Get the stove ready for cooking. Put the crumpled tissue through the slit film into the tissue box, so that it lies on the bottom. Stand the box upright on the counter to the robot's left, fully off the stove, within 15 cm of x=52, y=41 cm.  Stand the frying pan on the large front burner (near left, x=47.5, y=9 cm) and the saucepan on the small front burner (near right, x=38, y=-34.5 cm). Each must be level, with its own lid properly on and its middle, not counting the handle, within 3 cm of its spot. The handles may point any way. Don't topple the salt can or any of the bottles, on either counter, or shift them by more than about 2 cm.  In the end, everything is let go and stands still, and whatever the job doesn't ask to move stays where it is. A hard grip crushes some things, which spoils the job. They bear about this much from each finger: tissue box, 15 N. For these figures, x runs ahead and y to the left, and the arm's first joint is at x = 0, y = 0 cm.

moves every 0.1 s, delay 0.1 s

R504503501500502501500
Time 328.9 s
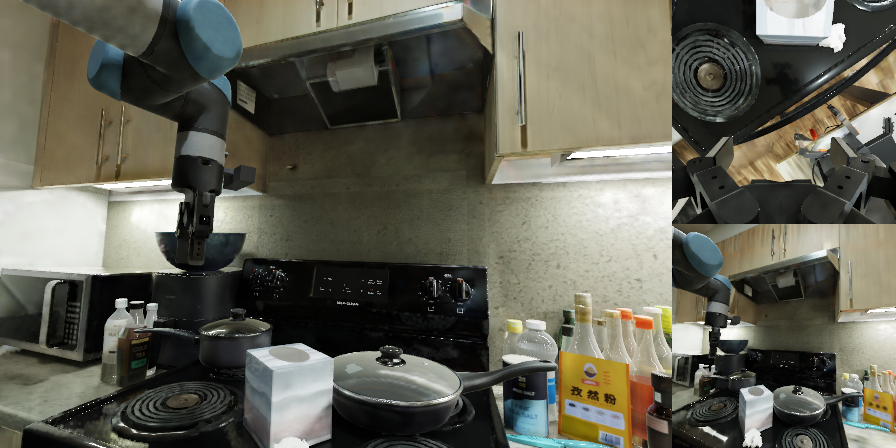C494 R443505378497600497558499419085

R514512503498507505500
R529526505496516511500
R544539504495524517500
R556548501495531522500
R563554495496535525500
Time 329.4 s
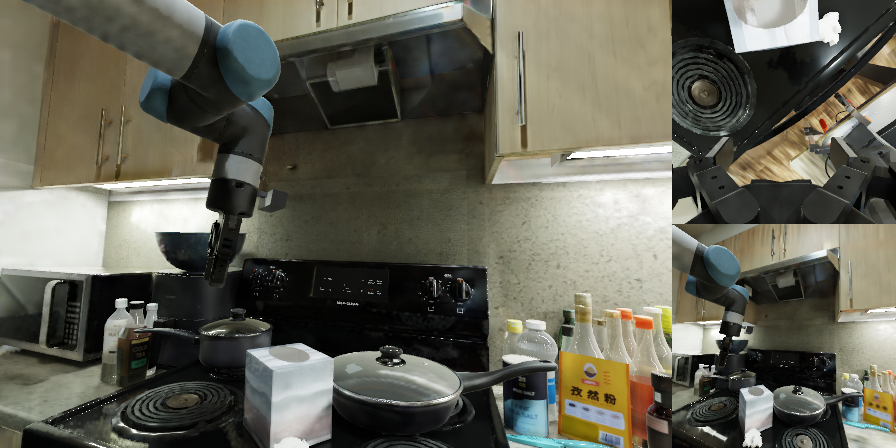C494 R457516380478598495534503406085

R567557488498539527500
R567557480500540527500
R564553474501540527500
R557548471502537525500
R547541472503533521500
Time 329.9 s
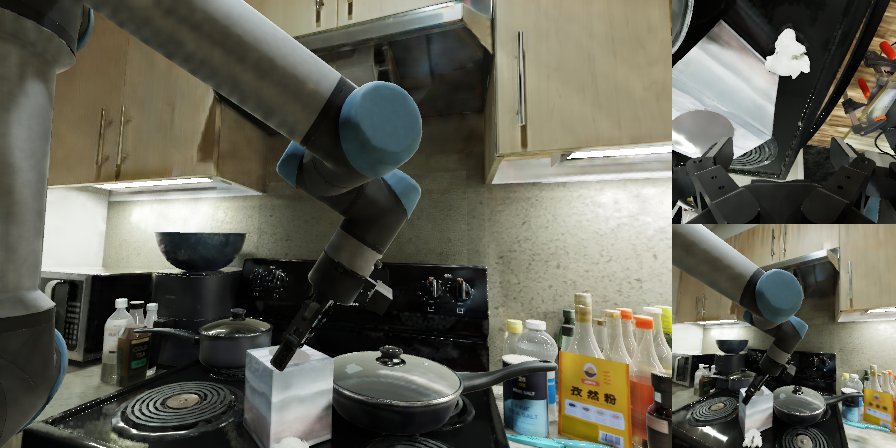C494 R485538374446583516478504403085

R535531476503525516500
R521520484502516510500
R508509492501507505500
R500503498
R498501500
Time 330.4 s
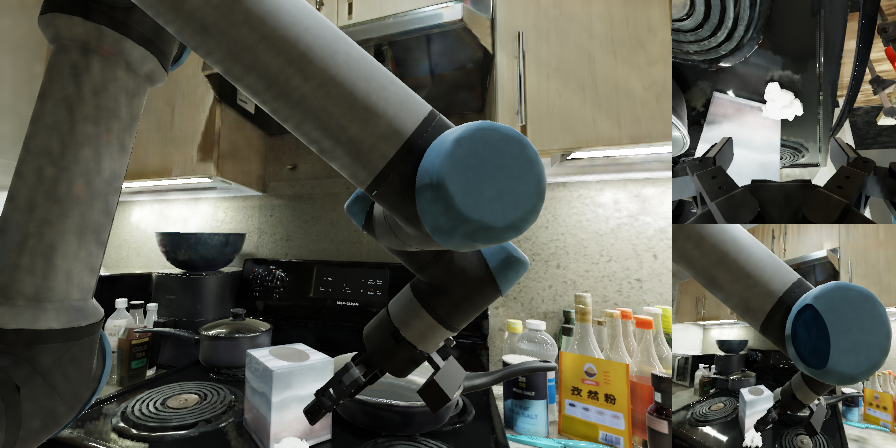C494 R498549366440571536449501414085

R498501500
R498501500
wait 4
R496514505
R486544516
R474568525
R472561523
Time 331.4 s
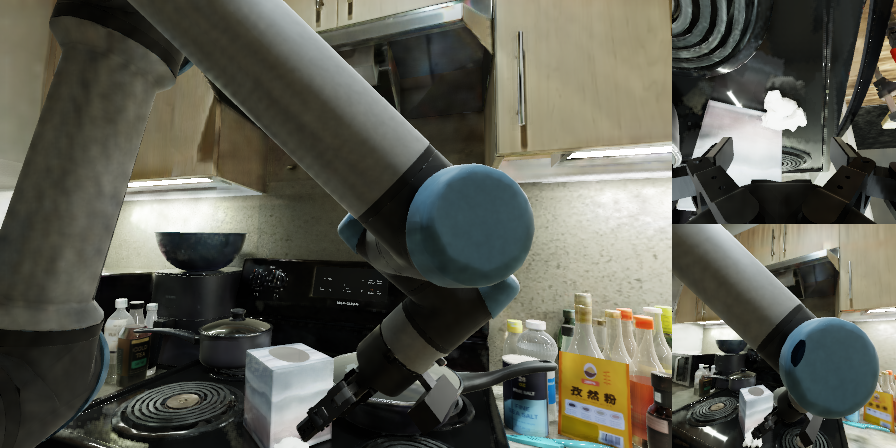C494 R494558369439571536449500414085

R483531512
R495508504
hold
hold
hold
R498499501500500500460
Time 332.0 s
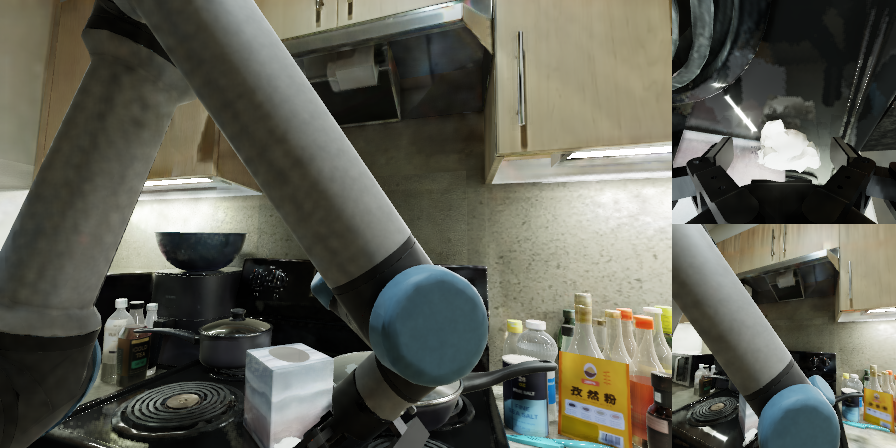C494 R489570373439570536449500414085

R496499501500500500460
R497499500500500500460
R499499500500499499460
R500499500500499499460
R500499500500500499460
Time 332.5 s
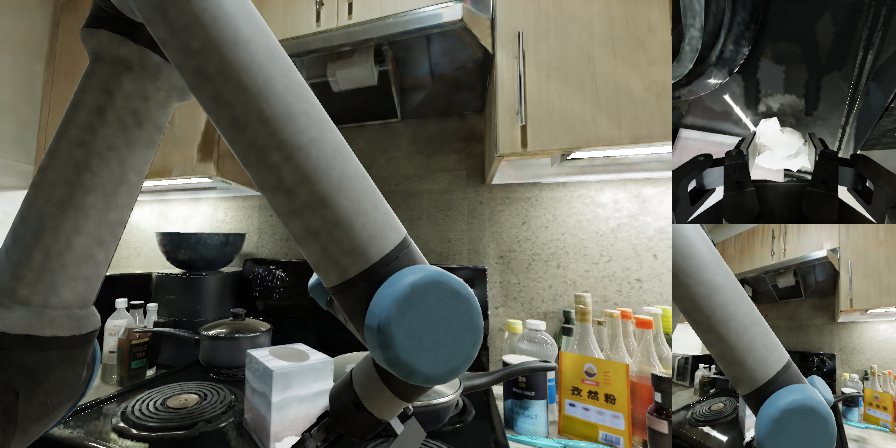C494 R488570374439570536449500414039

R504486498500500500461
R508472496500500500461
R508463496500494493461
R504464497500489487490
R501464499500484482490
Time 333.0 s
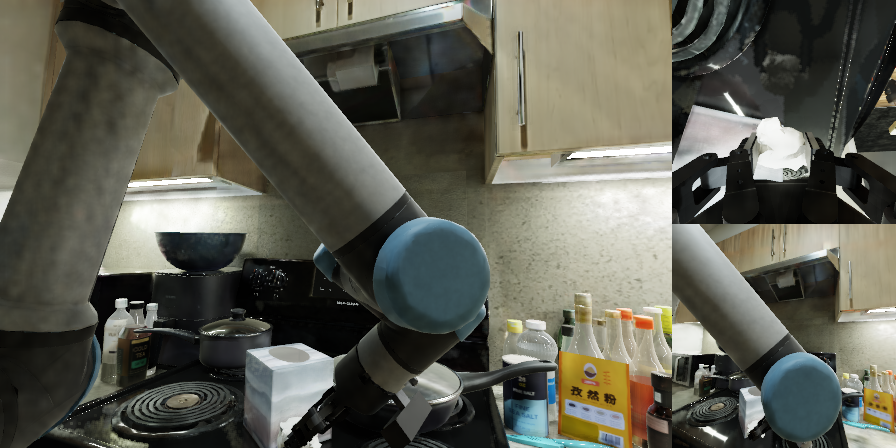C494 R489559372442575532455503411039

R501463499500484483490
R502463500500484483490
R502463499501484483490
R502463500501484482490
R501463499500484482490
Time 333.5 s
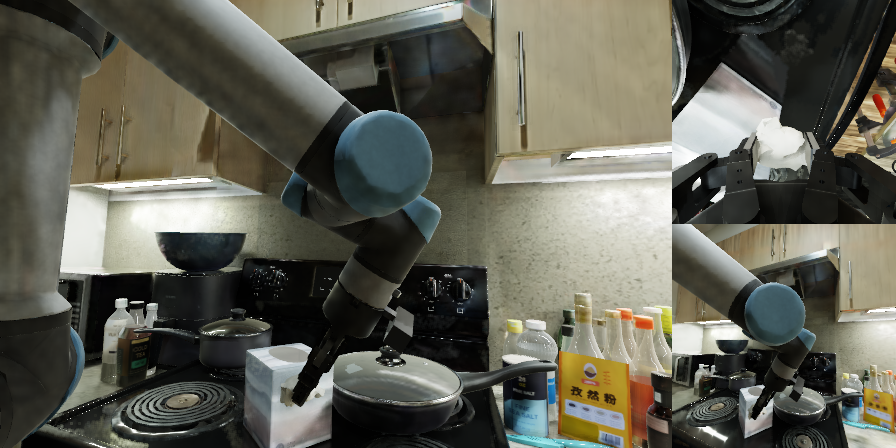C494 R490543372457588521481513403039

R501463500500484483490
R501463500500484483490
R502463500501484483490
R502462500500484482490
R502475500500490489490
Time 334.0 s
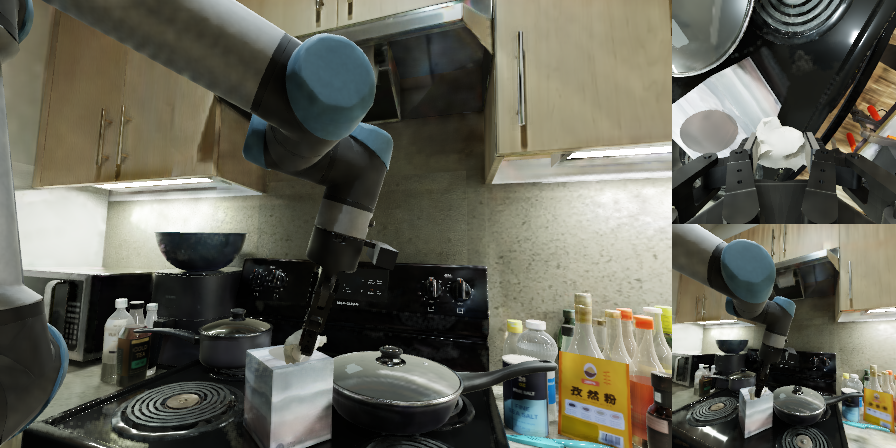C494 R490527372478597513509516402039

R501488500500495495490
R500499500
hold
hold
hold
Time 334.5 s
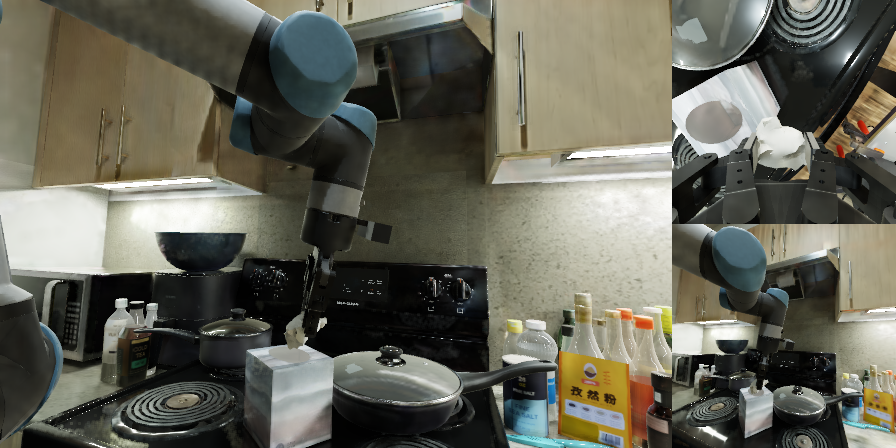C494 R490524372482598512514515402039

R501501503500498498490
R501506513499494493490
R499511526498487487490
R496515539498482482490
R491515548499479479490
R486514551500479478490
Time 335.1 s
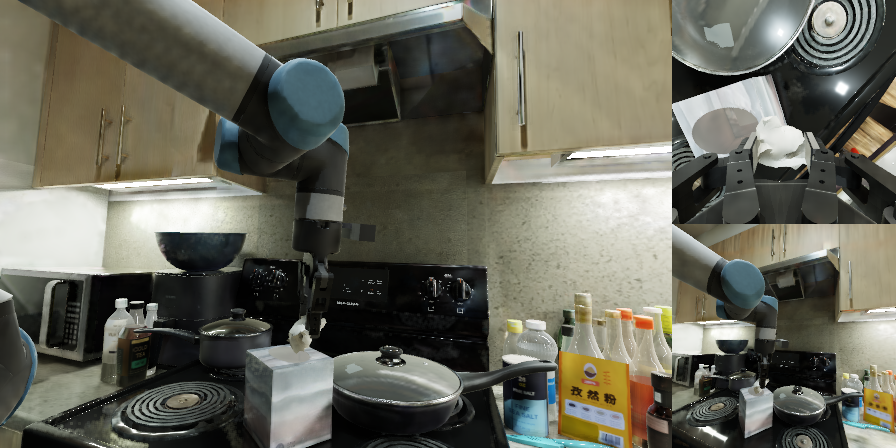C494 R490527382498600509533510406039

R481510549501480480490
R481506540502484484490
R485504526502490489490
R492503511501496495490
R497503503
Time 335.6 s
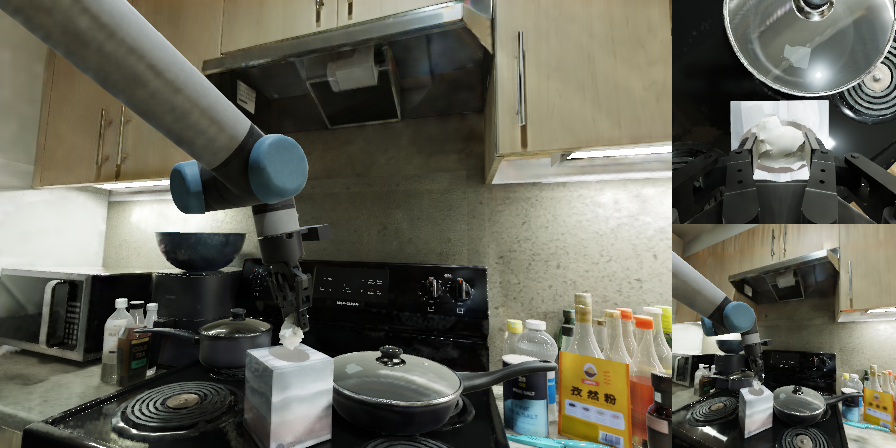C494 R483530401522596515556500417039

R499502500
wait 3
R499511500
R497533498
R493551495
R492547494
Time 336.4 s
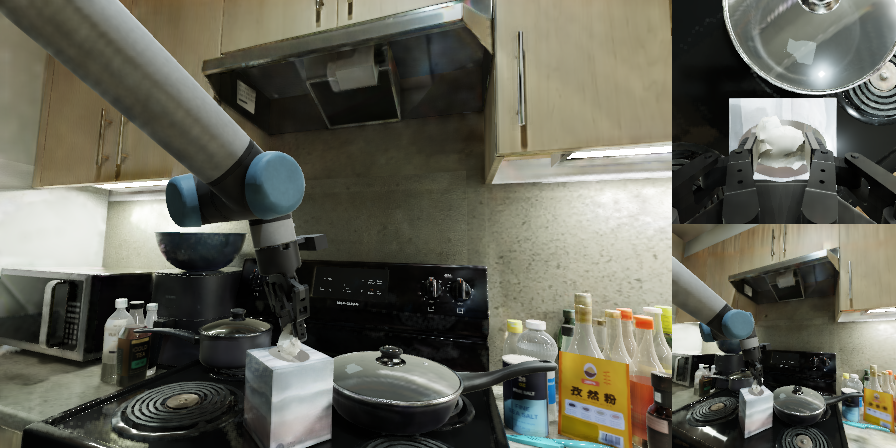C494 R482540400522597515556500417039

R495525496
R498507499
hold
hold
hold
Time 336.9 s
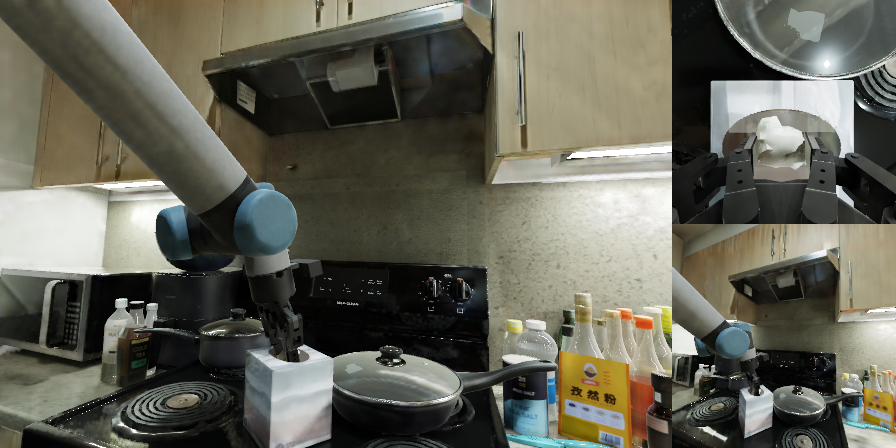C494 R480546399521597515556500417039

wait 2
R500501499500499500514
R500500500500499500510
R500500500500500500510
R500499500500500500506
R499494499
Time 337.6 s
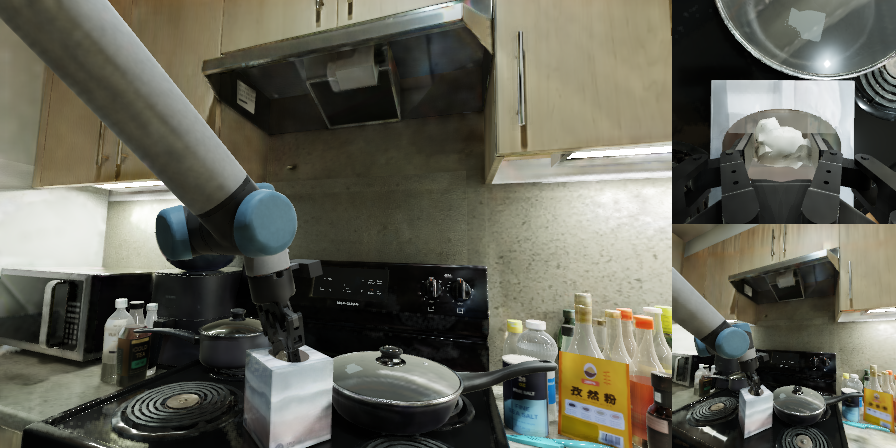C494 R480546399521597515557500418049

R498488498
R496480497
R495475497
R499475499496500506468
R503478502492500512468
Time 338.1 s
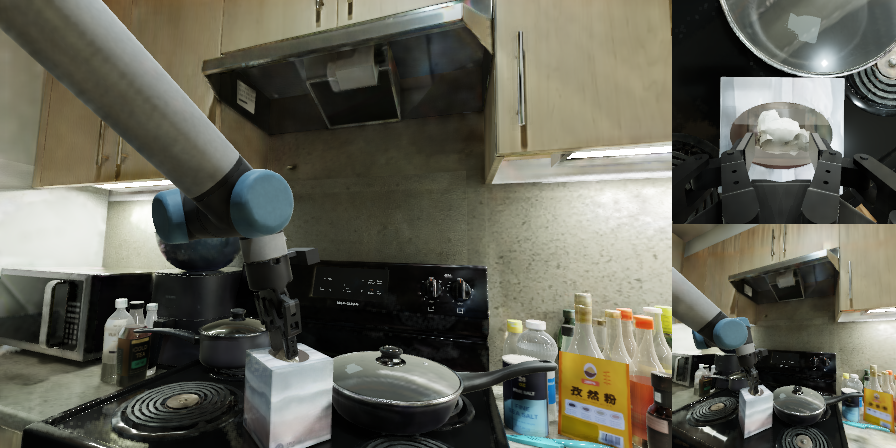C494 R478538397519597513557500418048

R505481504489501517469
R505482503489501517484
R504489502492478510500
R503495501497455503500
R501500500501439500500
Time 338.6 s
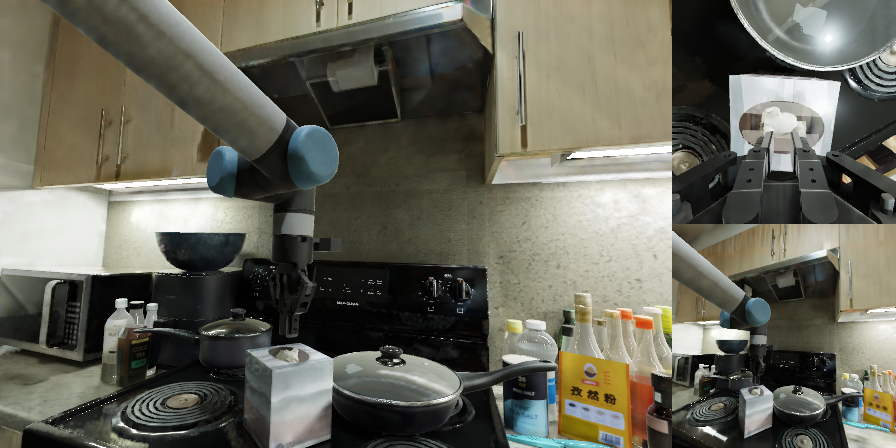C494 R480532399500600500576500435017

R501499500500439500500
R501499500500439500500
R501499500500439500500
R500499501500439500500
R500499500500439500500
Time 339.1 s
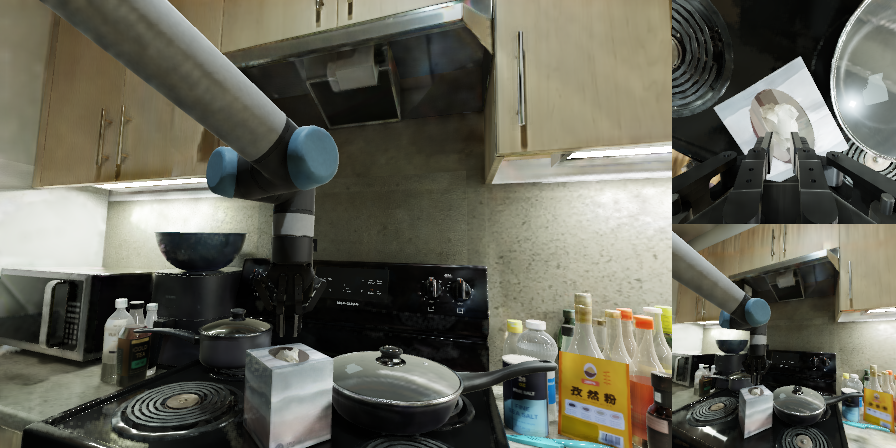C494 R480532399500600500596500527017

R501499500500462500500
R501500500501484500500
hold
hold
hold
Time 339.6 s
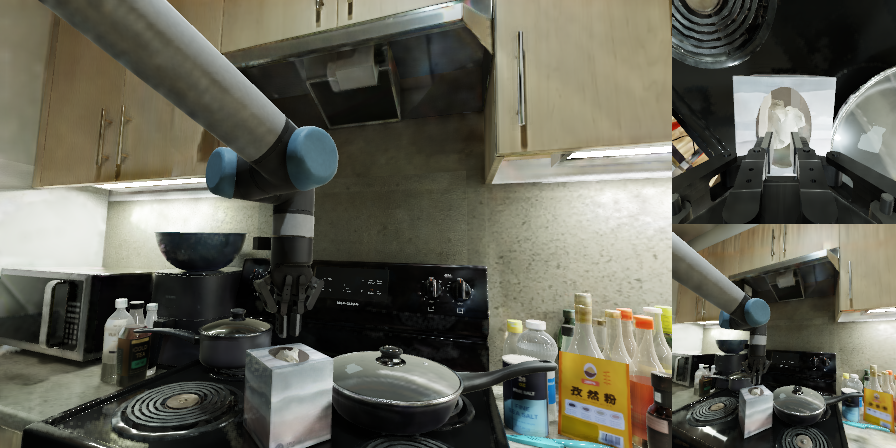C494 R480532399500600500582500557017

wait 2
R502514501
R502543501
R501554500
R499536499
R500511499
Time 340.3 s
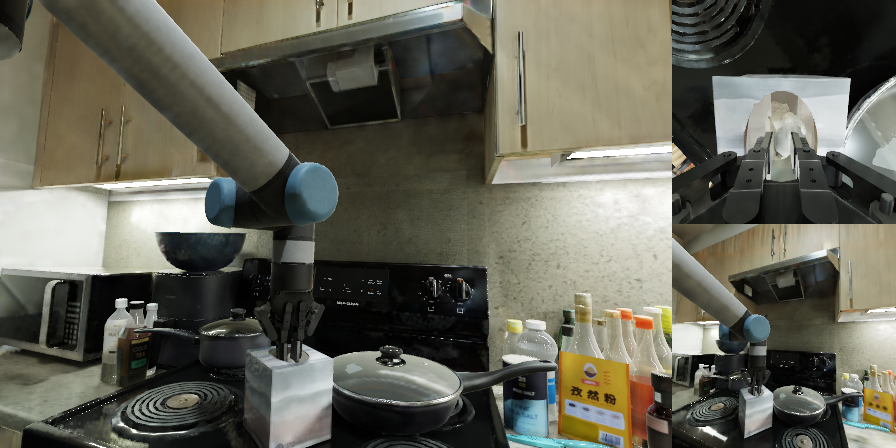C494 R481546399500600501582500557017

hold
hold
hold
hold
hold
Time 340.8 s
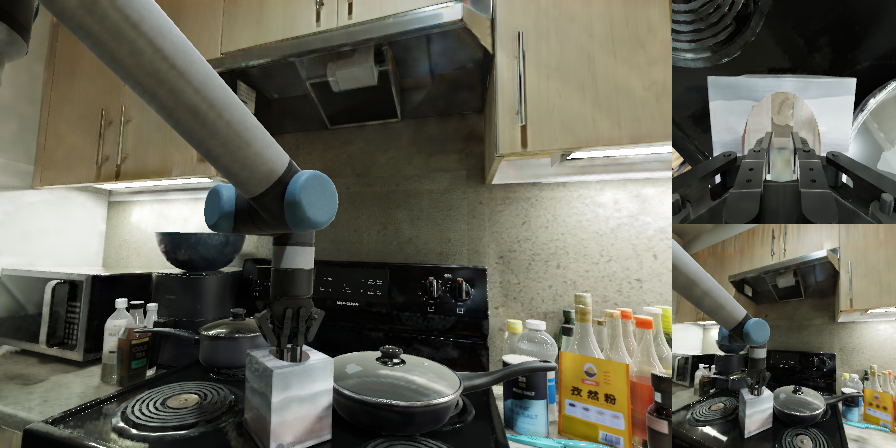C494 R481546399500600501582500557017

R499497500
R499493500
R500482500
R500474501
R492469495
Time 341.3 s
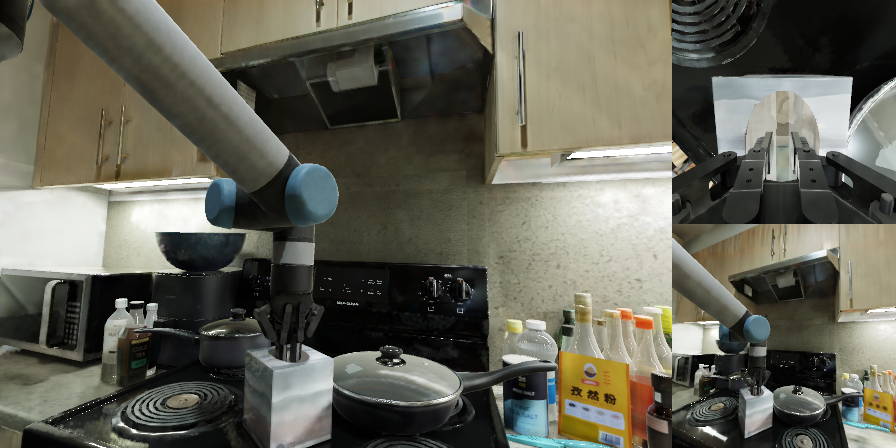C494 R480541399500600500582500557017

R483470490
R475468485500501500530
R473467484500501500530
R482478489500500500530
R492490496500500499517
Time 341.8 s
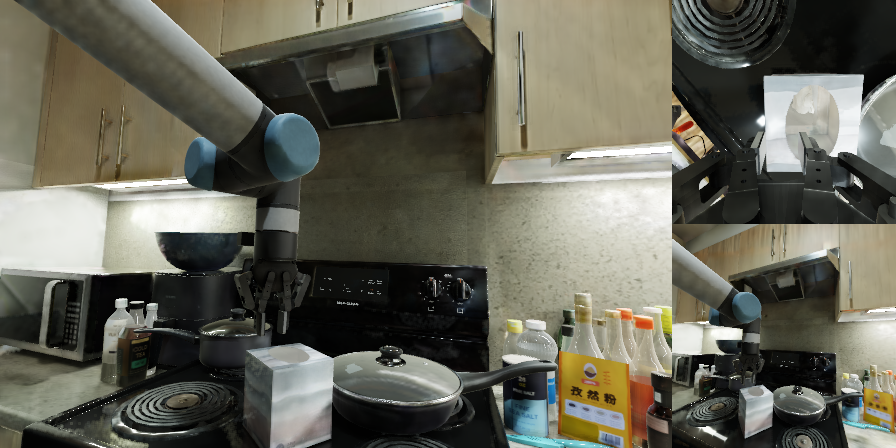C494 R472529393499600500583501556037

hold
hold
hold
hold
R501511501
R502536501
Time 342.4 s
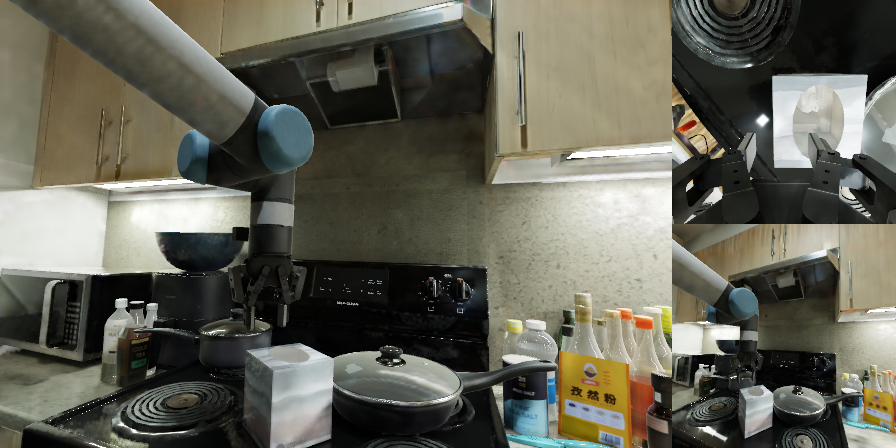C494 R471529393500600500583500556047

R501559500500499500500
R500554498
R499529498
R500508499
hold
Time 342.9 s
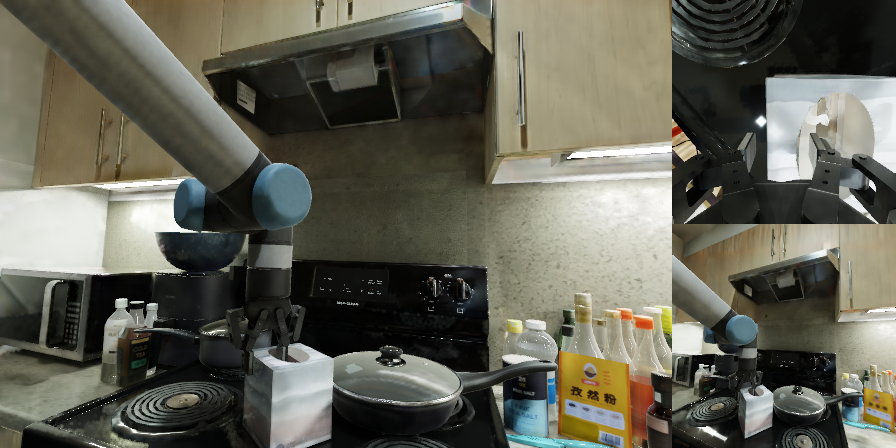C494 R471546392500600500582500557047

hold
hold
R500501499500500500478
R500501500500500500478
R500500500500500500478
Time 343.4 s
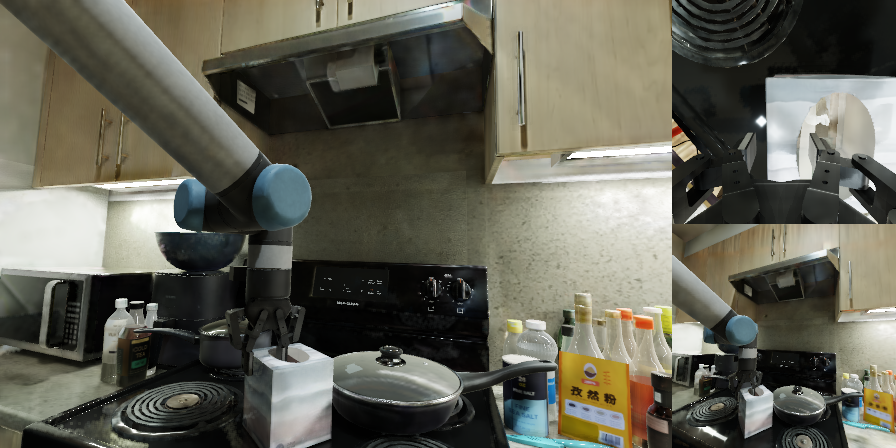C494 R471546392500600500582500557032

R501499500500500500493
hold
hold
R500494500
R500489500
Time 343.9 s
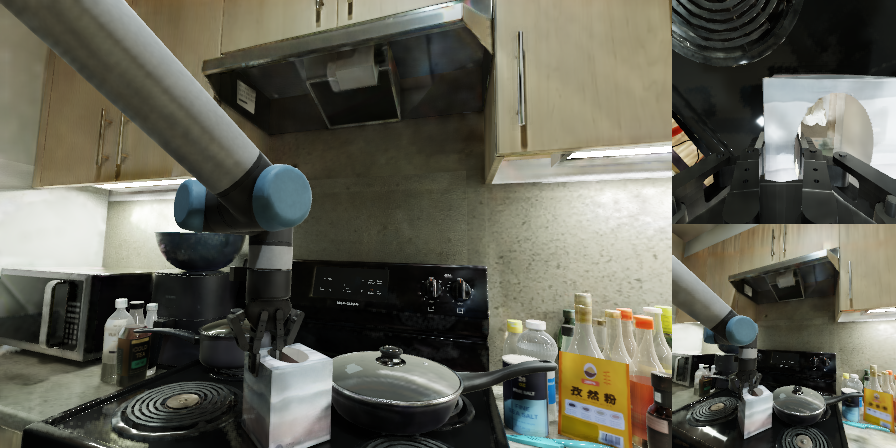C494 R472546392500600500582500557025

R500478500
R500470501
R492467498501492500500
R483470495501483500500
R477472492500477500500
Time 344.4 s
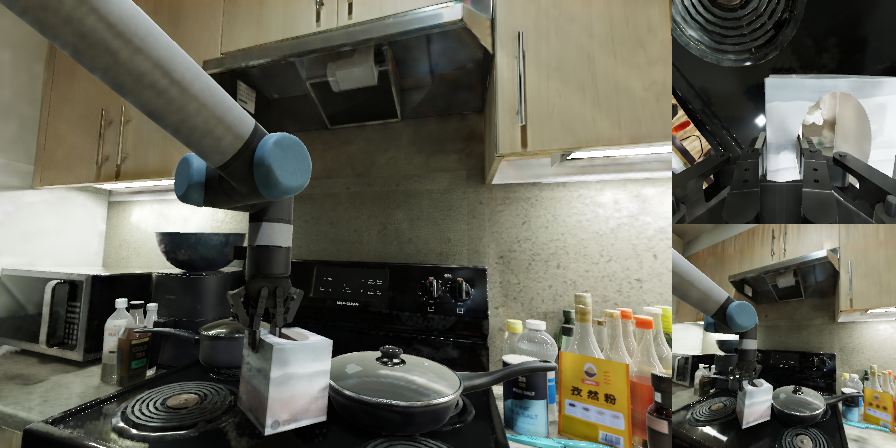C494 R469535391500600500577500564025

R476472492500476500500
R485482495500485500500
R493491499500493500500
hold
hold
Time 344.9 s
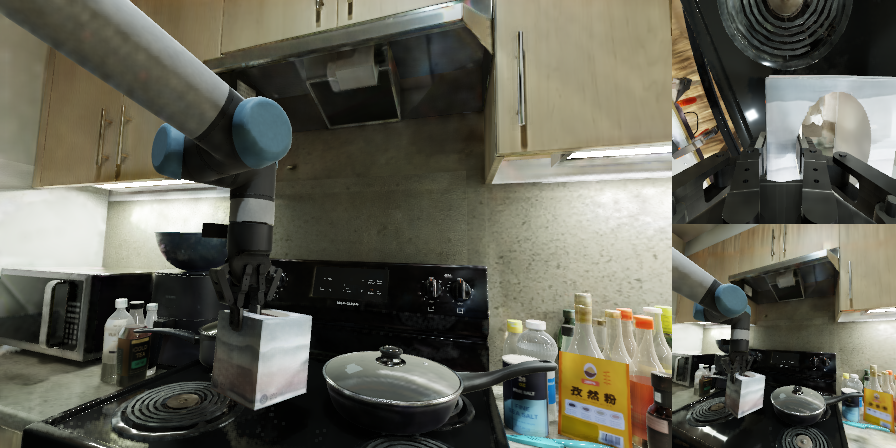C494 R463528389500600500562500578025

hold
hold
R496499504500497500500
R487497516500487500500
R471494533500474500500
R453492549500460500500
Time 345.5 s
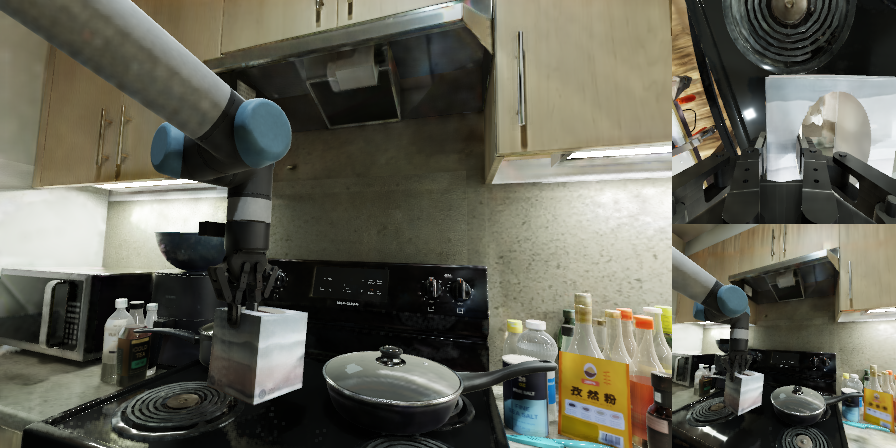C494 R459526394500600500550500587025

R434491558500451500500
R417492562500443500500
R400493560500439500500
R388496553500438500500
R382498541500440500500
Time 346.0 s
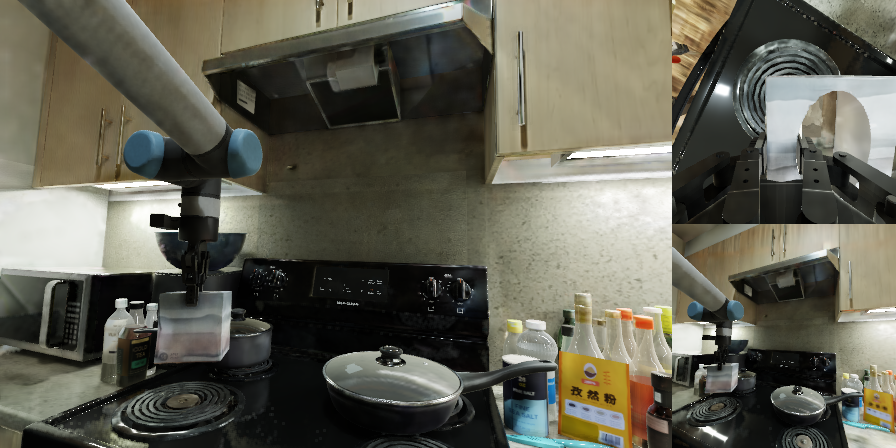C494 R419522421500600500464500593025

R385501529500445500500
R396502517499452500500
R417503508499463500500
R447503502499477500500
R477502500500490500500
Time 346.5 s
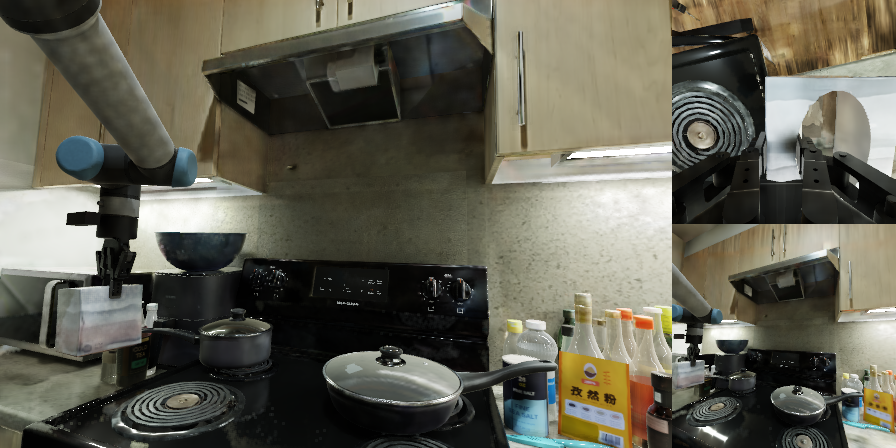C494 R378522428500600500414500551025

R494502500
hold
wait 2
R494510507
R479533524
R461563542
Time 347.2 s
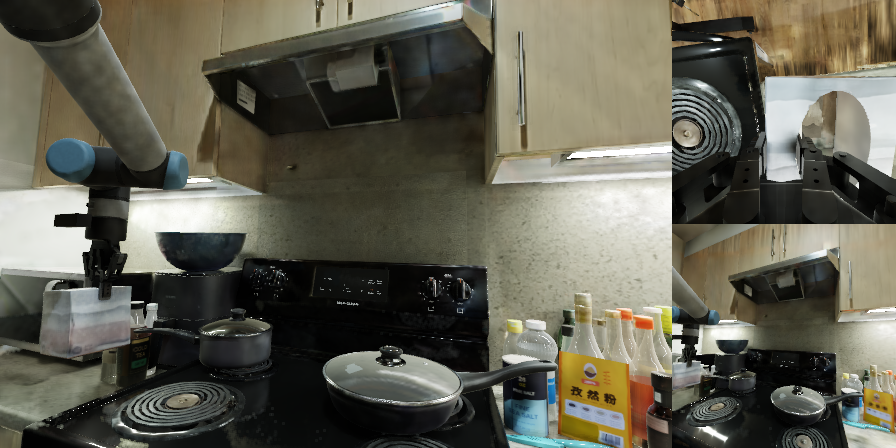C494 R372527431500600500411500546025

R449585548
R449587541
R462566526
R482533511
R496508503
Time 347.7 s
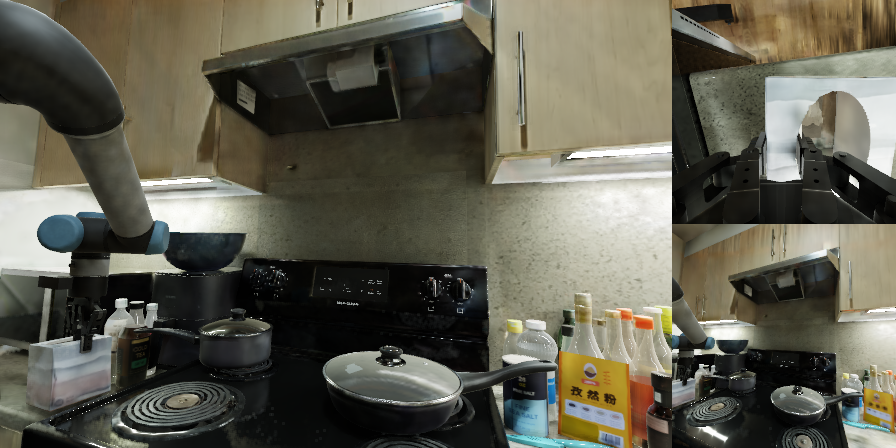C494 R354557446500600500411500546025

R500500500
hold
hold
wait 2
R500499501500500500522
R500499501500500500522
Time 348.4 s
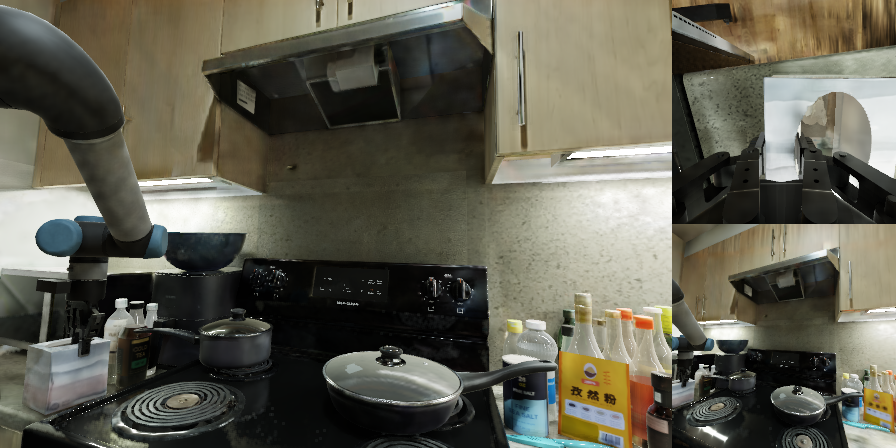C494 R353558446500600500411500546025

R500499500500500500522
R501500500500500500509
R501497500
R500494500
R500488500
